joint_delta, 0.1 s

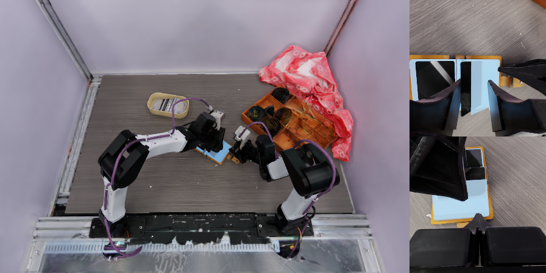R joints 16 97 19 51 -32 -15, 308 -128 21, 58 72 -38, 78 -62 0, 0. L joints -46 116 74 -5 3 -19, 327 -68 33, 42 -53 -73, -54 -80 26, 43. Camera -158 -29 966, 49 1 -87, -1 -100 -2

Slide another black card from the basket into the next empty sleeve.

R501496506475501501500 L490508503488496505501
